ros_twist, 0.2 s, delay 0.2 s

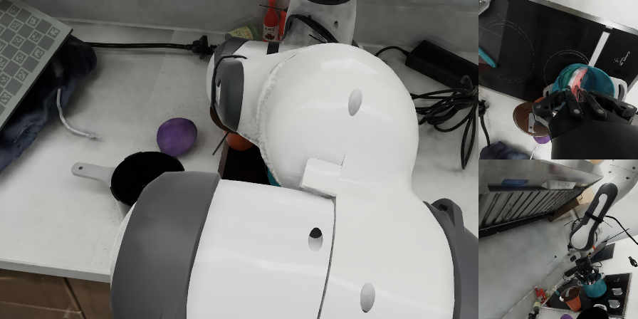R 700 -39 45, 11 3 -99, -95 -30 -11, 14. Camera 77 -34 758, 64 10 -76, 14 -99 -1

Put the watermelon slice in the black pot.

twist: {linear: {x: 0.007, y: 0.002, z: 0.110}, angular: {x: 0.00, y: 0.00, z: 0.00}}
gripper: {position: 0.000}
